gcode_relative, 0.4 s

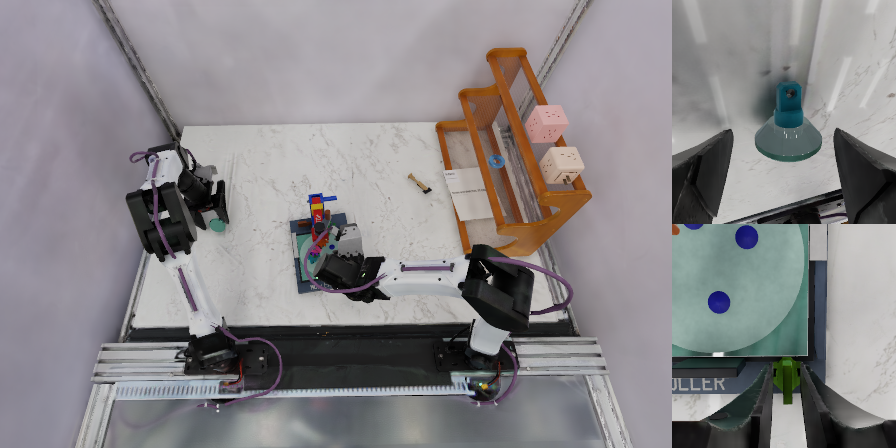R 208 4 45, 68 11 -72, 16 -99 1, 18. L 381 386 30, -3 -29 -96, 8 -95 29, 71. Camera -167 28 953, 50 0 -87, -1 -100 -1

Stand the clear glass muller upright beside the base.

T1 G91 G1 X-0.4 Y0.5 Z-0.1 A0.0 B0.0 C0.0 S18.9
T2 G91 G1 X0.2 Y-0.1 Z-0.3 A0.0 B-0.1 C0.1 S71.5
